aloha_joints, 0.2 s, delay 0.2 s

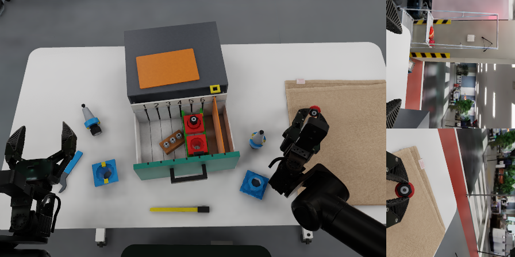R joints -28 -43 64 -91 -63 -18 -71, 546 -337 70, 79 -50 -35, -54 -84 0, 22. L joints 23 20 8 -112 23 -3 6, 490 366 173, 100 9 -4, 9 -99 4, 95. Camera 174 -3 850, 39 1 -92, 0 -100 -1
[0.399, 0.353, 0.145, -1.962, 0.409, -0.048, 0.102, 1.00, -0.485, -0.757, 1.121, -1.585, -1.107, -0.322, -1.239, 0.24]

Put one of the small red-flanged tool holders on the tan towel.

[0.399, 0.353, 0.145, -1.962, 0.409, -0.048, 0.102, 1.00, -0.475, -0.742, 1.117, -1.556, -1.098, -0.333, -1.224, 0.00]
